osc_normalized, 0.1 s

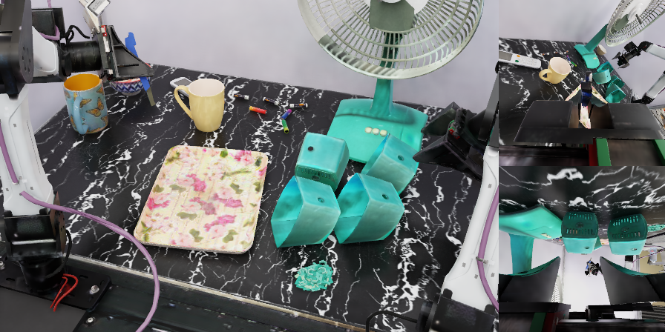R 419 -253 125, 9 57 -81, -99 10 -4, 86. L 404 304 200, 66 -75 -10, -59 -59 55, 11. Camera -475 -183 714, 76 23 -61, 30 -95 0

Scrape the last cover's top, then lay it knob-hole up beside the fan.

[-0.001, 0.003, 0.001, -0.010, -0.008, 0.004, -0.91, 0.000, 0.000, 0.000, 0.000, 0.000, 0.000, 1.00]
